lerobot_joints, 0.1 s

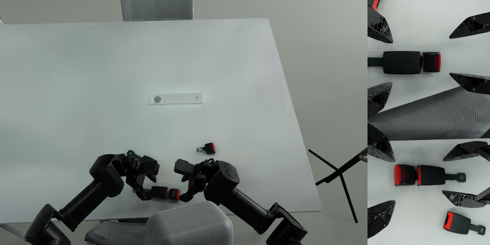R joints -29 -23 50 -106 17 62 65, 387 2 52, 1 48 -88, 98 -18 -8, 71. L joints -36 41 -54 -93 -8 26 -74, 394 124 36, -18 -42 -89, -97 20 10, 71. Camera 21 8 1271, 50 -2 -87, -4 -100 0
{"right_j1.pos": -28.6, "right_j2.pos": -22.6, "right_j3.pos": 49.9, "right_j4.pos": -105.8, "right_j5.pos": 17.2, "right_j6.pos": 62.4, "right_j7.pos": 65.0, "right_grip.pos": 77, "left_j1.pos": -36.3, "left_j2.pos": 40.9, "left_j3.pos": -54.4, "left_j4.pos": -92.6, "left_j5.pos": -8.0, "left_j6.pos": 25.8, "left_j7.pos": -74.3, "left_grip.pos": 77}

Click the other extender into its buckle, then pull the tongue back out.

{"right_j1.pos": -30.2, "right_j2.pos": -25.7, "right_j3.pos": 49.1, "right_j4.pos": -106.9, "right_j5.pos": 16.9, "right_j6.pos": 60.7, "right_j7.pos": 66.8, "right_grip.pos": 77, "left_j1.pos": -38.3, "left_j2.pos": 41.9, "left_j3.pos": -54.5, "left_j4.pos": -93.9, "left_j5.pos": -9.0, "left_j6.pos": 25.6, "left_j7.pos": -76.0, "left_grip.pos": 77}
